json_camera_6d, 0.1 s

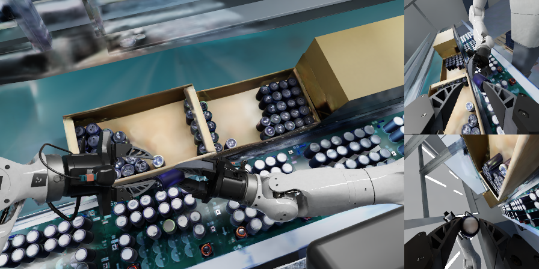R -56 95 595, -96 -24 -11, -26 76 59, 35. L -109 73 530, 76 2 65, 3 100 -7, 52. Camera 834, 0 -46 -89
{"right": {"position": [-0.056, 0.095, 0.595], "rotation": [0.061, -0.600, 0.798, -0.257, 0.763, 0.594], "gripper": 0.035}, "left": {"position": [-0.109, 0.073, 0.530], "rotation": [0.652, -0.070, -0.755, 0.031, 0.997, -0.066], "gripper": 0.052}}

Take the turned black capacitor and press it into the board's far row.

{"right": {"position": [-0.065, 0.105, 0.599], "rotation": [0.016, -0.709, 0.705, -0.207, 0.687, 0.696], "gripper": 0.000}, "left": {"position": [-0.114, 0.070, 0.528], "rotation": [0.653, -0.071, -0.754, 0.036, 0.997, -0.062], "gripper": 0.052}}
